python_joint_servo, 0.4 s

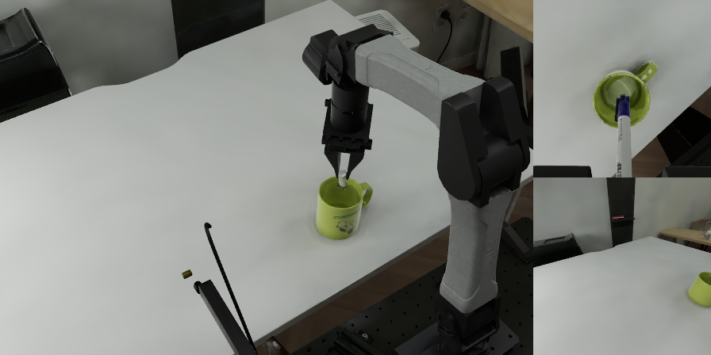R joints -2 102 91 -72 8 42, 323 -5 206, 11 -14 -98, -70 -71 3, 12. Camera -238 510 994, 58 -37 -73, -54 -84 0
arm.servo_j([-0.032, 1.776, 1.580, -1.255, 0.139, 0.732])
arm.gripper.move(0.012)

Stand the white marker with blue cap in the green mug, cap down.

arm.servo_j([-0.101, 1.949, 1.570, -1.179, 0.043, 0.639])
arm.gripper.move(0.000)
